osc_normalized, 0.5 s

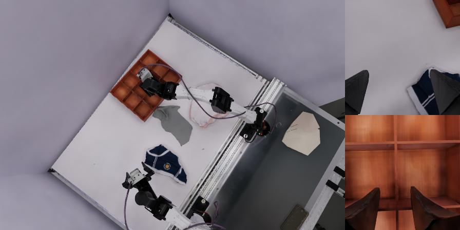R 612 -128 60, 73 -8 -67, -9 -100 2, 41. L 387 270 189, 89 -33 -32, -34 -94 3, 84. Camera 263 128 1394, 10 -15 -98, -82 -57 0

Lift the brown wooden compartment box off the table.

[0.053, -0.005, -0.091, 0.001, -0.001, 0.001, 0.04, -0.003, 0.000, -0.005, 0.000, 0.005, 0.000, -1.00]
